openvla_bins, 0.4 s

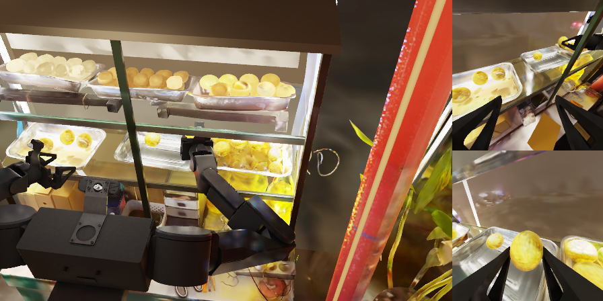R -118 -44 1421, -30 -51 81, 95 -7 31, 51. L -500 40 1291, 56 -26 78, 80 41 -44, 89. Camera 1036, 0 -73 -69

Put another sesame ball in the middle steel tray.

85 128 152 89 158 107 125 128 128 128 128 128 128 230
